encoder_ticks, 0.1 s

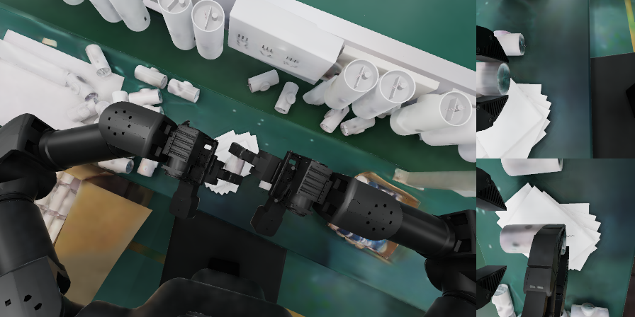R joints -52 -47 69 -134 35 1 77, 330 21 129, 24 40 -88, 12 89 44, 73. L joints -52 53 -65 -127 -20 -30 -77, 258 52 100, -5 -40 -91, 12 91 -40, 43. Camera 264 29 764, 7 2 -100, 23 -97 0
1462,1509,2831,519,2444,2061,2919,73,1456,2650,1313,605,1817,1712,1174,43

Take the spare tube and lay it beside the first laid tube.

1468,1518,2841,529,2459,2062,2914,74,1456,2650,1313,606,1818,1711,1174,36
